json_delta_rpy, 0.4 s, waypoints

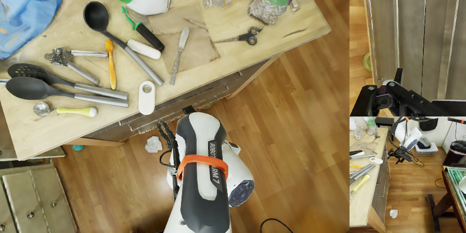R 614 -235 -85, 60 5 -80, 80 6 60, 88. Camera 533 -155 622, 15 -5 -99, -32 -95 0

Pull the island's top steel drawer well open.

{"arm": {"position": {"x": 29.6, "y": -2.0, "z": -25.8}, "rotation": {"roll": -0.1, "pitch": -0.8, "yaw": -0.2}}}
